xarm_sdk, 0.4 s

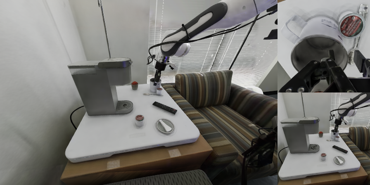R 787 -108 87, 16 13 -98, -64 77 0, 40. Camera 393 409 375, 65 -57 -50, -67 -75 -2
arm.set_servo_cartesian([786.9, -108.1, 87.2, 180.0, 11.9, -140.1])
arm.set_gripper_position(382)

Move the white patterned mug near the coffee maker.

arm.set_servo_cartesian([786.9, -108.1, 87.2, 179.9, 11.8, -140.2])
arm.set_gripper_position(4)
